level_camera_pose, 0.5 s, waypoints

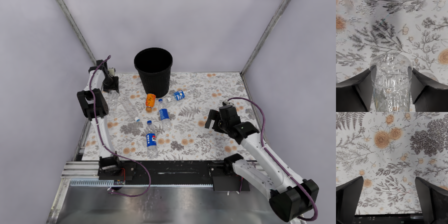R 246 725 336, -5 78 62, 96 22 -20, 88. L -397 796 643, -1 94 34, 100 -2 7, 52. Camera 855, -1 86 51, 100 1 0
R562681334495578562596522480088 L401699411499594534600498507052

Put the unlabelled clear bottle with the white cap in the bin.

L401695411499593537600498506045
